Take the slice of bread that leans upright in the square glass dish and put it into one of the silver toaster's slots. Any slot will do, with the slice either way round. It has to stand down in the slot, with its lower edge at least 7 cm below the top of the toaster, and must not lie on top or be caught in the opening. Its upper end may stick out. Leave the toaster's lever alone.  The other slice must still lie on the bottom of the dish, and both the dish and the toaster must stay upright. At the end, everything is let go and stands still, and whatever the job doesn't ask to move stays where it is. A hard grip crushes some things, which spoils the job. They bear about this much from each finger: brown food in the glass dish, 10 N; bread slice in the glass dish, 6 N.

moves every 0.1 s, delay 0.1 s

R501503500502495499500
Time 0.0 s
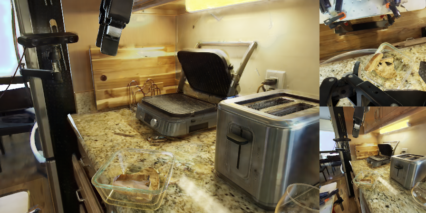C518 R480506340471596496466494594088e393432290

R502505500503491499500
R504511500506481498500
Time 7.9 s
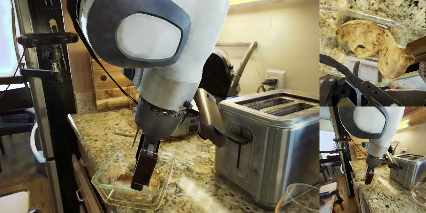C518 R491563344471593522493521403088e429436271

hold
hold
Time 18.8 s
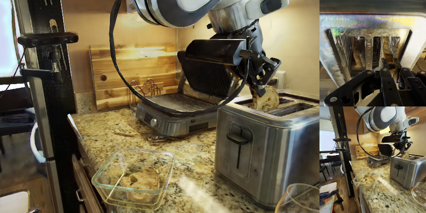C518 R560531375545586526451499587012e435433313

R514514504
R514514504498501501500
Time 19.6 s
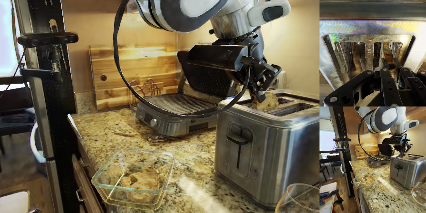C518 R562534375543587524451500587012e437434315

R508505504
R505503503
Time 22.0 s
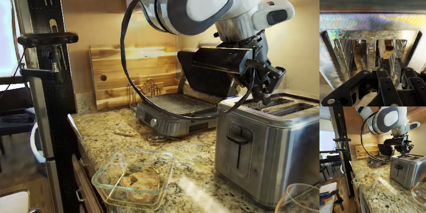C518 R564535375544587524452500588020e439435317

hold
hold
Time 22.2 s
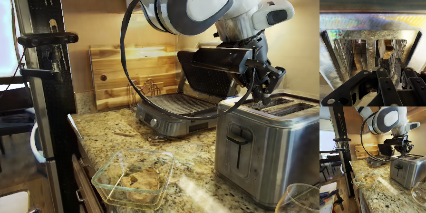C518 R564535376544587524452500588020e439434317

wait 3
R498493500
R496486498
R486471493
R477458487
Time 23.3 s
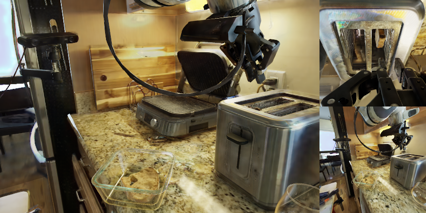C518 R554519372544586525452499588020e427430305

R472491479
R482497483
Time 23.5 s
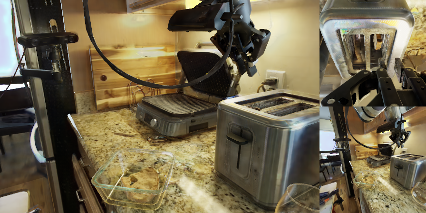C518 R549517370544586526451498587020e422429300

R488499486497500500500
R492499487497500500500
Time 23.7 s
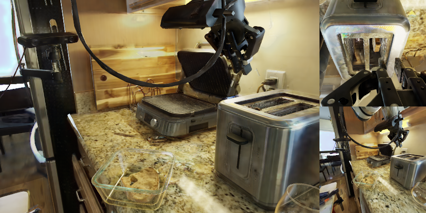C518 R547516369543586526451498587020e420429298

R493498487497500500500
R492496486497501500500
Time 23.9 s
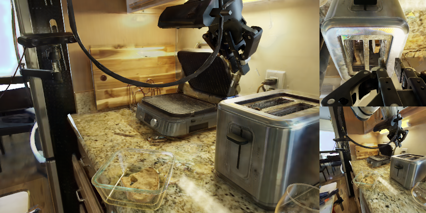C518 R546516368543586526451498587020e419429298

R492496486497501500500
R493496487497501500500
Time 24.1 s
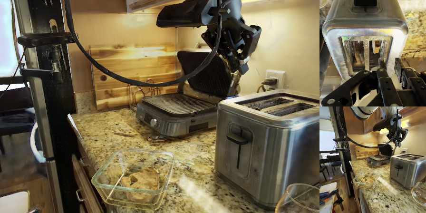C518 R545516368543586526451498587020e418429297

R495498489497500500500
R497499491497500500500
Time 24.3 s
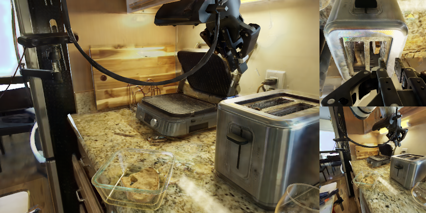C518 R544515367543586526451498587020e418429296

R499500491497500500500
R499501492497500500500
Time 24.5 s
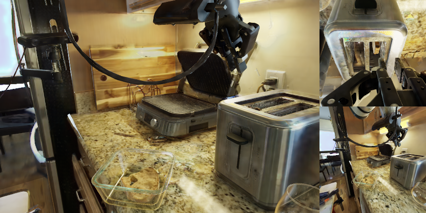C518 R544515367543586526451498587020e417429296

R499500492497500500500
R500500493
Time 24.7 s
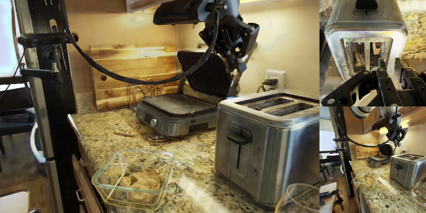C518 R544515366543587525451499587020e417429295

R500499495
R500499497
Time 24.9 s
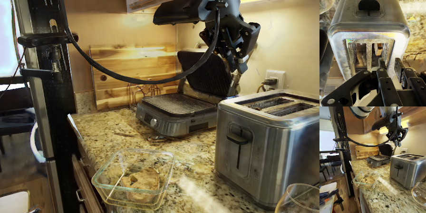C518 R544515365543587524451500587020e417429295

hold
hold
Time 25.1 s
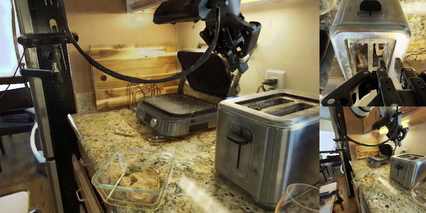C518 R544515365543587524451500587020e417429295

hold
hold
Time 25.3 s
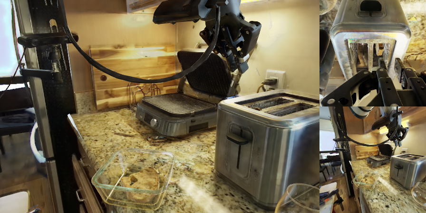C518 R544515365543587524451500587020e417429295

hold
hold
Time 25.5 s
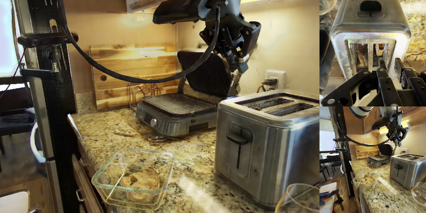C518 R544515365543587524451500587020e417429295

hold
hold
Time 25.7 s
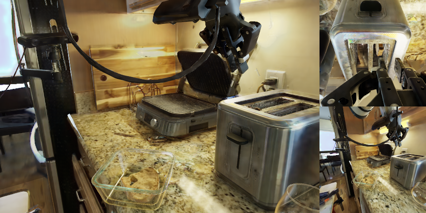C518 R544515365543587524451500587020e417429295

hold
hold
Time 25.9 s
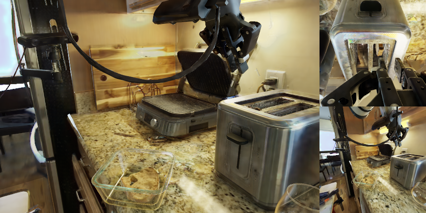C518 R544515365543587524451500587020e417429295

hold
hold
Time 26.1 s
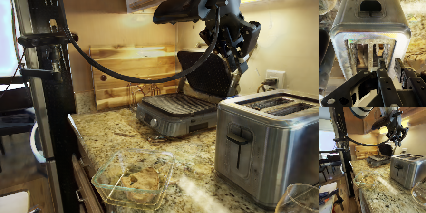C518 R544515365543587524451500587020e417429295

hold
hold
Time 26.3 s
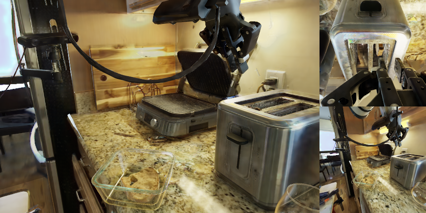C518 R544515365543587524451500587020e417429295

done
